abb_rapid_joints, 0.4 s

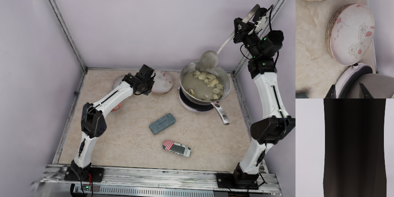R joints 1 115 127 5 -23 10, 579 -321 531, 88 41 26, 44 -90 -7, 9. L joints -37 128 123 -47 -6 -101, 479 65 172, 55 -28 -78, 72 -31 62, 27. Camera -127 42 965, 54 4 -84, 5 -100 -1
T_ROB_R: MoveAbsJ [1.2,115.0,127.0,4.5,-22.8,10.4], vmax, fine, tool0;
T_ROB_R: g_MoveTo 8.5;
T_ROB_L: MoveAbsJ [-36.8,128.4,123.2,-46.5,-6.4,-100.5], vmax, fine, tool0;
T_ROB_L: g_MoveTo 26.7;

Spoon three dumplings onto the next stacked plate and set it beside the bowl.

T_ROB_R: g_MoveTo 0.0;
T_ROB_L: MoveAbsJ [-37.4,131.6,123.6,-47.1,-8.2,-101.6], vmax, fine, tool0;
T_ROB_L: g_MoveTo 26.8;
